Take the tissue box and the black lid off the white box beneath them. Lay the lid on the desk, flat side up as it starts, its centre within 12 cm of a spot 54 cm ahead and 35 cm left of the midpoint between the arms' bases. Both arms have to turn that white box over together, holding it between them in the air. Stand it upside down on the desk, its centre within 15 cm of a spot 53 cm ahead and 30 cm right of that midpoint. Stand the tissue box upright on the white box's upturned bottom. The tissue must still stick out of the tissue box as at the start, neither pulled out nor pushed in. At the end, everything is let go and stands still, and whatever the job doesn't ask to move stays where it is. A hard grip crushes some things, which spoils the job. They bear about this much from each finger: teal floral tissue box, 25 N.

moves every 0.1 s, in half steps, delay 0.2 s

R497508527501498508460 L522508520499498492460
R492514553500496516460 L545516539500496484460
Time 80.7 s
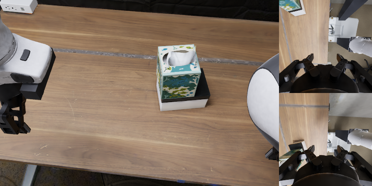C558 R566626300500600498492498400083e553540186 L443625314501600501490501401083e428541196

R489522576501494524460 L565524557499494476460
R490524572499494522460 L560526551496496480460
R487528580497494525460 L565530557493496479460
R484530584497492527460 L570532562493496477460
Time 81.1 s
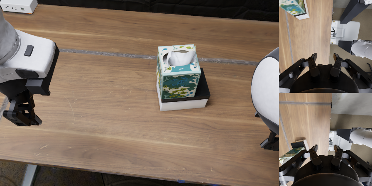C558 R566628308492600500493499400050e555538193 L449627319509600503492504400048e428539201

R481530595497492530460 L577532570495494472460
R485526580499492524464 L563528557495496478466
R486528584499492524473 L563528559495498476475
R484528586499492524482 L568528563495498476484
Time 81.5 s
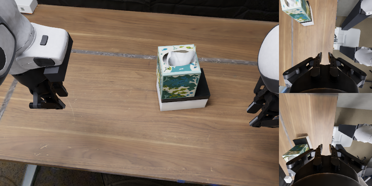C558 R564631317481598499495498400018e557535204 L457630326519598503496504400016e427536209

R483528595499492528491 L575530570497498472494
R487524580499494522500 L561528559495498478500
R490528584499492522500 L563532561495498478500
R486530586499492524500 L566532567497498476500
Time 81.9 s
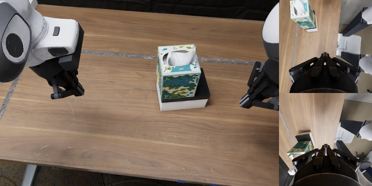C558 R562633327470595499498498400001e559533217 L466632333530595503499504400001e428534219

R483530593499492526499 L575534572497498474499
R487526576499492522499 L559530562497498478499
R487526578497490523499 L562532563497498478499
R485526580497490527499 L566532567497498478499
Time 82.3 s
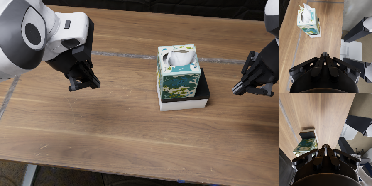C558 R561637338460592500499499400001e560534230 L475635341541591504501503400001e430533230

R482526589497490529499 L575534574499496474499
R488522574497492523499 L562532563500498480499
R489526578497490525499 L562536565500498480499
R489526580499490526499 L564536569499498478499
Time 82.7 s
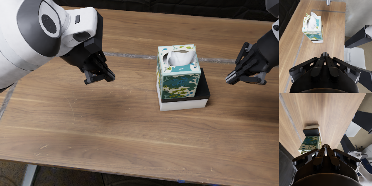C558 R559640350449586498502499400001e561538245 L485638349552585504504502400001e433534241

R490526586499490528499 L569534575499496476499
R494524573499492524499 L560532566500496482499
R496524569499492522499 L555534560500498484499
R495520561498492520499 L551530555500498486499
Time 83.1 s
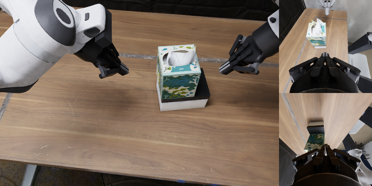C558 R558643359440580497505500400001e562543257 L493641357561579505507501400001e437536250

R492516555498492518499 L546526549500498486499
R492514549500492516499 L541524544501498488499
R493512541500494516499 L537522538501500490499
R492510533500494514499 L534520532501500492499
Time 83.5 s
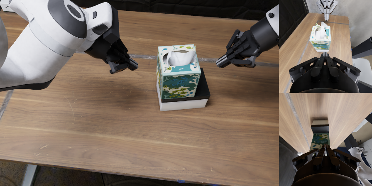C558 R557645366436576496506500400001e563547264 L497643362565575506509501400001e439537256

R493508529499494512499 L531518527499500492499
R495508525499496512499 L529516525499500492499
R495508525499496512499 L529516523499500492499
R495508523499496512499 L529516521499502492499
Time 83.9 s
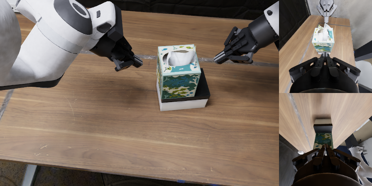C558 R557646370433574495507500400001e565551269 L500645365568573507510501401001e441539260

R494508519499496510499 L524514517499502494499
R496506515501496508499 L520514514
R495504511501496508499 L517512510
R495502507501496508499 L515510508
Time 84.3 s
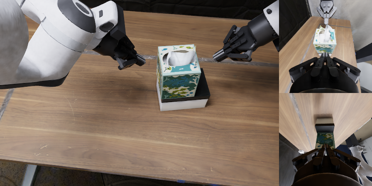C558 R557647372431572495508501400001e565552271 L502645367569572508511500401001e441540262

R495500505501496506499 L515510506
R494502503499496506499 L515508504
R496502502 L513510505
R498504504 L508508503
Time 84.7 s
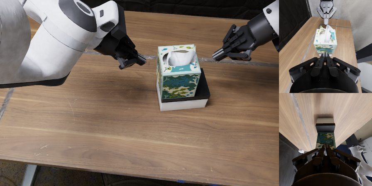C558 R556646372430571495509501400001e566553272 L503646367569572507510500401001e442540263

R500504504 L504504504
hold
hold
L498496498
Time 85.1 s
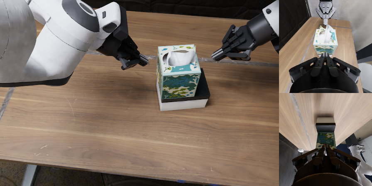C558 R556647373429570494510501400001e566554273 L504647368570571506509500400001e442541265

R500496498 L498496496
R500498496 L498498496
R500498496 L498498496
R500498496 L498498496
R500498496 L498498496
R500498496 L498498496
R479510494 L512510499
R459524491 L526524499
R447530490 L534530500
R445536490 L536538502
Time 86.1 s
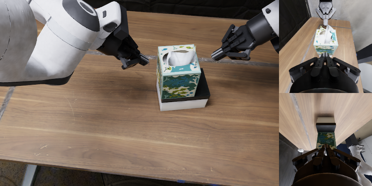C558 R555647373429570493510500401001e566555273 L505647368570571506509500400001e443541265

R449528494504504496499 L539534510
R453518495504506496499 L540524515
R467510496504506496499 L534516518
R477502497504506496499 L526510519
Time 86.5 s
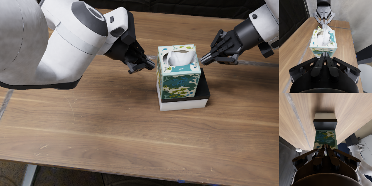C558 R547651372428569492511500401001e564555274 L510650366571570505508498400001e444542266

R487500495504506496499 L514510518
R492500497502506496499 L510510519
R490500497502506496499 L510510517
R490502497502506496499 L510510517
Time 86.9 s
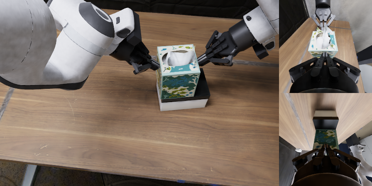C558 R545652372428569492511500401001e563554273 L512650366571570505508499400001e446543267

R490502497502506496499 L510510517
R490502497502506496499 L510508515
R489500495 L509504509
R489496495 L509500505
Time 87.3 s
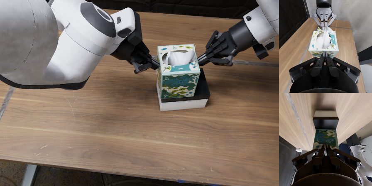C558 R545652372429570494510501400001e563553272 L513651368570571506509500400001e446543268

R489490495 L508492503
R489484495 L508484501
R493468479498502502499 L511468487498504498499
R498454462 L513452470498506498499
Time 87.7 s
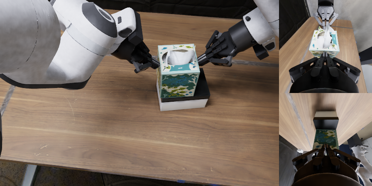C558 R545651372430571496508502400001e562552270 L512651369570571507509501400001e446543268

R500438428498508502499 L515432438498512498499
R500424399498512502499 L517414407498516500499
R499432383498512502499 L515418386496518500499
R494446378498512502499 L511430372496518500499
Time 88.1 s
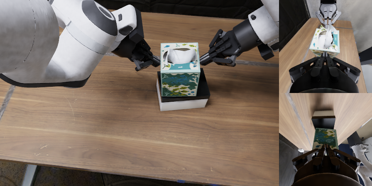C558 R547644364429571499503502400001e562546261 L514646366570571506506502400001e445541264

R488462383498510500499 L507446372496518500499
R485488385498510500499 L503472371494518501499
R483506389498508500499 L501492373494518501499
R484518395498508500499 L502504375494518501499
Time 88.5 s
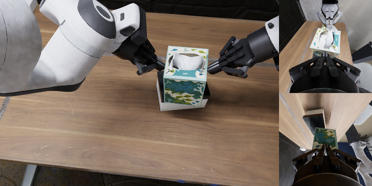C558 R548639349429570504495502400001e562538246 L515640354571571502500502400001e442538256

R485530401498508500499 L502520381496520500499
R483538409500508500499 L501530385498520498499
R484542417502508502499 L501536391500520498499
R485546423504508502499 L502542397500518496499
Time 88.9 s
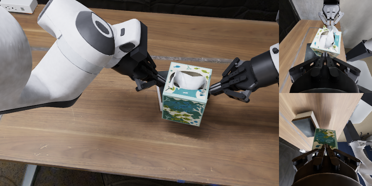C558 R548644336430571506490499401001e561535236 L515644343569572497495500400001e441536252

R486548429506506503499 L503544401500518496499
R487544437506506503499 L504542409502516496499
R489528457506504503499 L504528427502512498499
R491522471506502503499 L505528439502512498499
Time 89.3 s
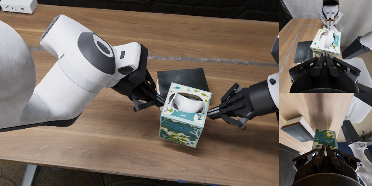C558 R547654324431571510484498401001e561534230 L515653333569572491488499401001e441536251

R492518483508502503499 L506526449502510498499
R493516491508500503499 L507526455502510496499
R493514495506500503499 L505526459502510498499
R494510499506500503499 L506526461500510498499
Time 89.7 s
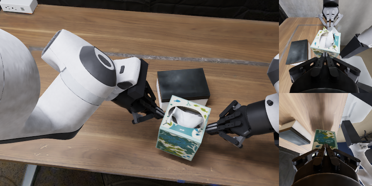C558 R546660317431571513480498402001e561534227 L515658328569571489485500401001e442536251

R494506503506498503499 L506522465500508498499
R495504507506498501499 L506520467500508498499
R495504509506498501499 L506518467500508498499
R495504509506498501499 L504516467502508498499
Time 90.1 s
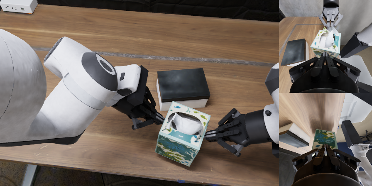C558 R546663315431571514478498402001e561534227 L515661326569571488483500401001e443537253

R495504511506498503499 L504514467502508498499
R493498513506496503499 L504510469502506498499
R494494517506496503499 L503506471
R496492519506494501499 L503502473
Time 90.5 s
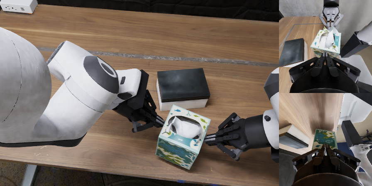C558 R546665313432571515477498403001e561534227 L515663325569571487482500402001e443537254

R496490521506494501499 L505500473
R496490521506494501499 L505498473
R496490521506494501499 L505498473
R496490521506496503499 L503498475
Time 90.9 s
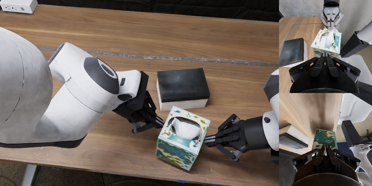C558 R546665313432571515478499403001e561534227 L515664325569571487481500402001e443537254

R494492519 L506496479
R494494515 L506490485
R493500507 L507488491
R492504501 L506484497
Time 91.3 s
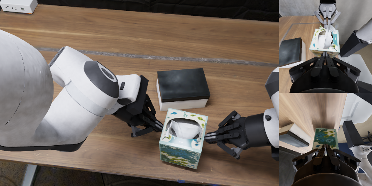C558 R546663316432571517478502402001e561534227 L514665322569571486480500402001e443537254

R492504497 L506484499
R492504497 L506486499
R490504497 L506488499
R490502497 L506490499
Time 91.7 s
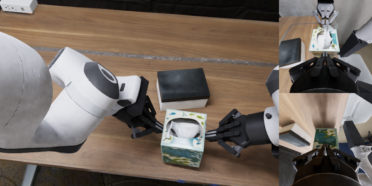C558 R547663316432571517478503402001e561534228 L514665322569571486480500402001e443537253

R490502497 L506490499
R490502497 L506490499
R490502497 L506490499
R490502497 L506490499
R490502497 L506490499
R490502497 L506490499
R490502497 L506490499
R490502497 L506490499
R492516497 L506504499
R492530497 L506518499
R492538497 L506528499
R492544497 L508536501
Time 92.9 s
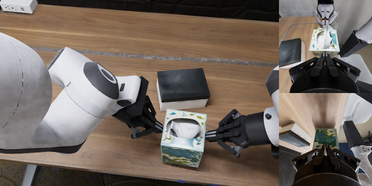C558 R546665316431570517479503402001e561534230 L514665322569571487480501402001e443537254

R494538499 L508534503
R494532501 L511530505
R496524502 L511524507
R496520504 L511520509
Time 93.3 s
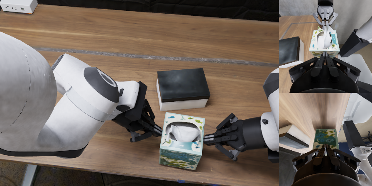C558 R546669315430570516479502402001e561535234 L514669321569571487480501402001e444538255

R496518504 L511518511
R496518504 L511518511
R500516502 L508516513
R504512502 L502512514
